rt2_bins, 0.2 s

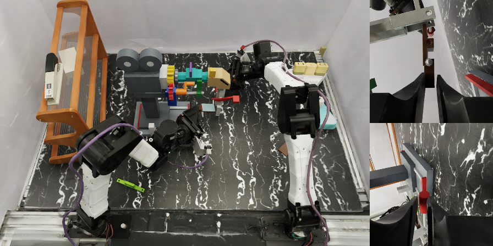R 510 -94 78, 19 87 -46, 0 -47 -88, 13. L 380 -5 93, 69 -70 -17, 1 25 -97, 13. Camera -172 -4 921, 52 4 -85, 2 -100 -4

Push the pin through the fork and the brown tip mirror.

0 128 128 128 128 128 128 255 128 123 127 128 128 128 255
